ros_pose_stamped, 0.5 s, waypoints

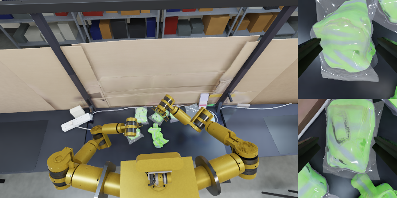R 487 -91 38, 32 -6 -94, -68 -70 -19, 90. L 364 146 37, 19 7 -98, 37 -93 0, 91. Camera -93 35 1292, 51 -3 -86, -6 -100 -1
right_pose: {position: {x: 0.4866, y: -0.0909, z: 0.0376}, orientation: {x: -0.909, y: 0.383, z: -0.162, w: 0.037}}
right_gripper: {position: 0.0901}
left_pose: {position: {x: 0.3635, y: 0.1462, z: 0.0366}, orientation: {x: -0.977, y: -0.187, z: -0.102, w: 0.017}}
left_gripper: {position: 0.0907}

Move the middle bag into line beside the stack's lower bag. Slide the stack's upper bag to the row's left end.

right_pose: {position: {x: 0.4876, y: -0.0935, z: 0.0258}, orientation: {x: -0.908, y: 0.385, z: -0.162, w: 0.034}}
right_gripper: {position: 0.0502}
left_pose: {position: {x: 0.3651, y: 0.1487, z: 0.0241}, orientation: {x: -0.977, y: -0.187, z: -0.102, w: 0.019}}
left_gripper: {position: 0.0505}
